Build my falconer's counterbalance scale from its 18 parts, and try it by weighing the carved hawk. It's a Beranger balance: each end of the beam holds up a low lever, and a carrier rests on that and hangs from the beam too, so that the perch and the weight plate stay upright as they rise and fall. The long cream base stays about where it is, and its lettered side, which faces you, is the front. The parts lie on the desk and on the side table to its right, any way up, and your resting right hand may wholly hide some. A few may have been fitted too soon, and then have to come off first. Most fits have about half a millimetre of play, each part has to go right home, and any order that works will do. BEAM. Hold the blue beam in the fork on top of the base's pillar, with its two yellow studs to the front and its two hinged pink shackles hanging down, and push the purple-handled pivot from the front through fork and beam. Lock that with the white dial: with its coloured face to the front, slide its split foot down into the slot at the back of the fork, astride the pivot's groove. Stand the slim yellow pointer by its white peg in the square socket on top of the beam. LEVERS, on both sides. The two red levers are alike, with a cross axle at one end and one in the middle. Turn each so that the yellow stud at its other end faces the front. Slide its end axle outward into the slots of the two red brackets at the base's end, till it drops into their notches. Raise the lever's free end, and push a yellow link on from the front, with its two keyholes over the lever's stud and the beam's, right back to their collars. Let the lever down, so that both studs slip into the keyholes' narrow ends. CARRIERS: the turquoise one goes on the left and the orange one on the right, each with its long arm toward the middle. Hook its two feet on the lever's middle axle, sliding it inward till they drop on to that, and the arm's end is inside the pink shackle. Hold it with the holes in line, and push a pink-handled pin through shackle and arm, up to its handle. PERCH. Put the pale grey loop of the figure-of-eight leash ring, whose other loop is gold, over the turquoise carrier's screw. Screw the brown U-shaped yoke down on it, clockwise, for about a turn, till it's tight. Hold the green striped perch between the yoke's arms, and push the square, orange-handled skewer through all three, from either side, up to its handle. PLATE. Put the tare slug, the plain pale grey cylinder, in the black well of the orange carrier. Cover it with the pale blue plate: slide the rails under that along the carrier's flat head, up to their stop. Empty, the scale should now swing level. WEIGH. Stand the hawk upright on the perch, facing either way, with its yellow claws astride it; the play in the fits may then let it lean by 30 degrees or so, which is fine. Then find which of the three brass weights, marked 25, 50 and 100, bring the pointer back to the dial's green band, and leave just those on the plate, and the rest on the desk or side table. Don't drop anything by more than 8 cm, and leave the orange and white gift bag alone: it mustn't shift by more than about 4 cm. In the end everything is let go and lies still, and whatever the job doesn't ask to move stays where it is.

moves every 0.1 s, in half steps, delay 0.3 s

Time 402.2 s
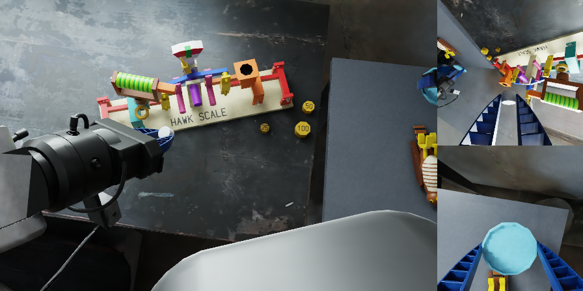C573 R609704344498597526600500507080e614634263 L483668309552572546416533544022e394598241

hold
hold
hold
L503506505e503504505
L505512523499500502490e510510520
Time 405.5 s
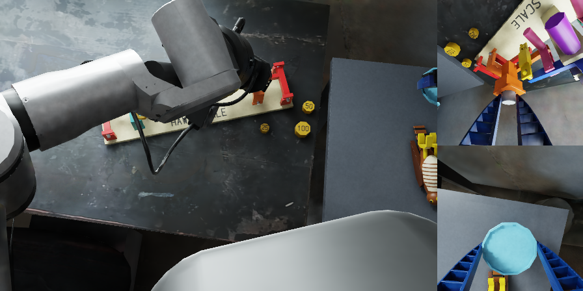C573 R609704344498597526600500507080e614634263 L514687346525589539416501554022e447605279

hold
hold
L500502500500500500514
L500502500500500500510
L500500500500500500508
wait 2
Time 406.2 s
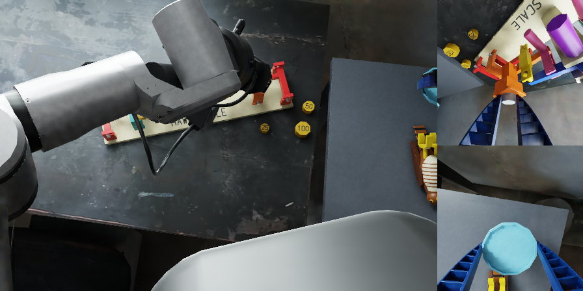C573 R609704344498597526600500507080e614634263 L514688346525589539416501554026e447606279

hold
L496490494
L493480489
L487462487
L487450483
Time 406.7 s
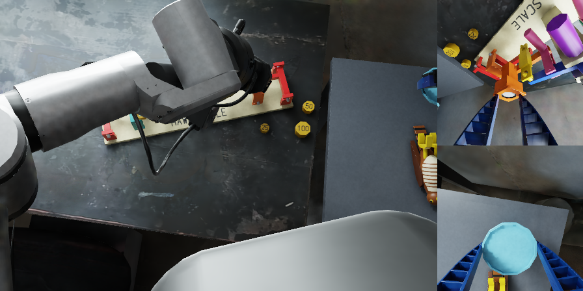C573 R609704344498597526600500507080e614634263 L514688345526589539416501554031e446605279

L490464491
L496484499
L500496500
hold
hold
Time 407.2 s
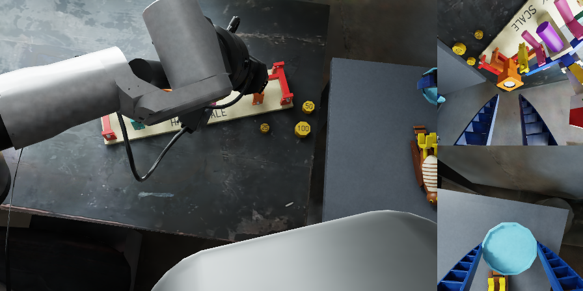C573 R609704344498597526600500507080e614634263 L512681342525589539416501554031e441600278

hold
L490490497e486494498
L466470487502504501500e458484488
L439446474505506504500e427472478
L423434465507508504500e412464467
L431438461507508504500e419466463
L451458469504506506500e446478472
L482482486e478492489
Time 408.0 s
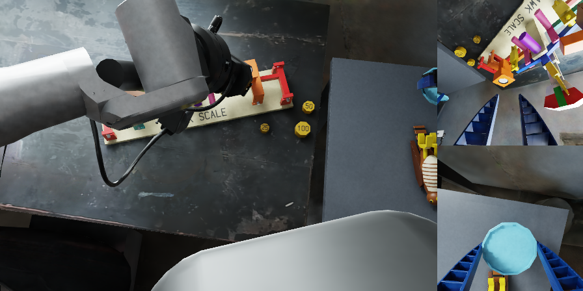C573 R609704344498597526600500507080e614634263 L503673338525588540417498556031e433597276

L497496497
hold
hold
hold
L477510493497498501500e485506493
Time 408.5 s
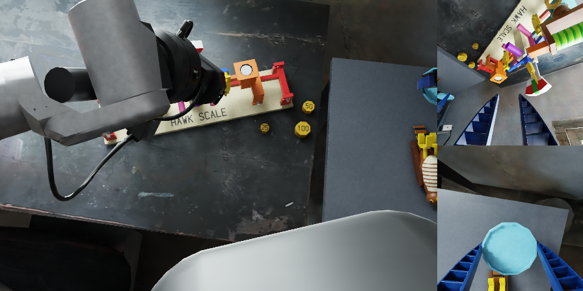C573 R609704344498597526600500507080e614634263 L496666334524588542419494559031e423593271

L419532472493492508500e454518473
L349558440486484518500e419528444
L307574408479482525500e404530420
L306570386477482526500e406526408
L336554390479484525500e425516415
L395532422486490517500e456508442
L459512466494498506500e481502473
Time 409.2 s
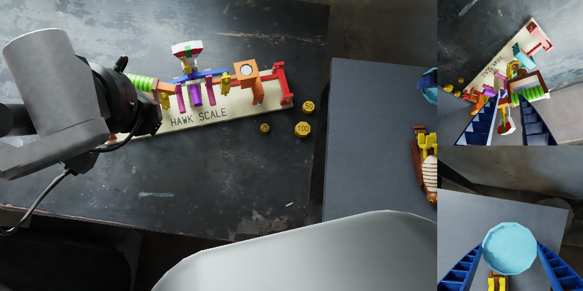C573 R609704344498597526600500507080e614634263 L464677320507594533415488552031e408597260

L494502492
hold
hold
hold
R486500504e497500503
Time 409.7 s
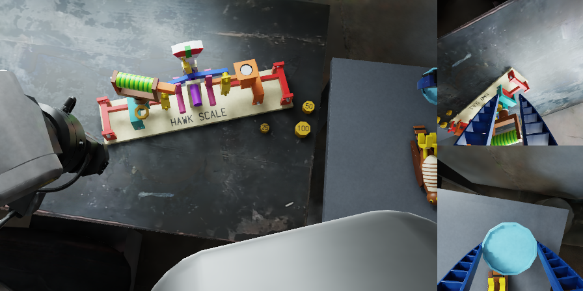C573 R609704344498597526600500507080e614634263 L446683307496597526414484548031e399599249

R449494515501498504490e490500518
R398486530501494511490e480500536
R349476539502490513490e468498555
R311466538500488513490e457492568
R288456526500486513490e447484578
R282446511499484510490e442476580
R291442491498482506490e436466580
